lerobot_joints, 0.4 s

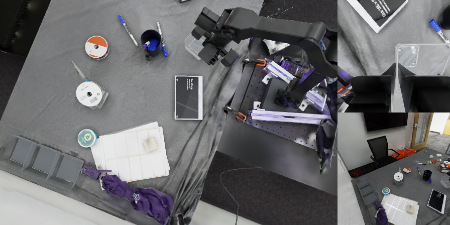R joints -10 107 76 -51 1 -79, 363 -67 95, 12 -4 -99, 93 -35 13, 0. Camera 410 268 855, 2 -5 -100, -93 -36 0
{"j1.pos": -9.9, "j2.pos": 107.5, "j3.pos": 75.7, "j4.pos": -51.0, "j5.pos": 0.8, "j6.pos": -79.5, "grip.pos": 0}

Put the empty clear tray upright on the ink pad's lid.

{"j1.pos": 4.9, "j2.pos": 103.2, "j3.pos": 71.7, "j4.pos": -51.6, "j5.pos": 2.8, "j6.pos": -64.8, "grip.pos": 0}
